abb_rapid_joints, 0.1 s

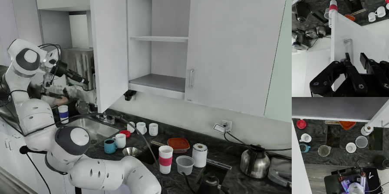R joints -40 -63 53 -72 3 66 55, 192 351 625, 59 -59 -56, 71 70 1, 31. Camera -708 -267 887, 90 30 -31, 31 -95 0
MoveAbsJ [-40.4,-62.9,52.9,-72.4,2.8,65.7,55.1], vmax, fine, tool0;
g_MoveTo 31.3;

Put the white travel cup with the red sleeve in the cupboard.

MoveAbsJ [-33.4,-65.1,50.7,-79.5,3.4,65.9,55.2], vmax, fine, tool0;
g_MoveTo 30.6;
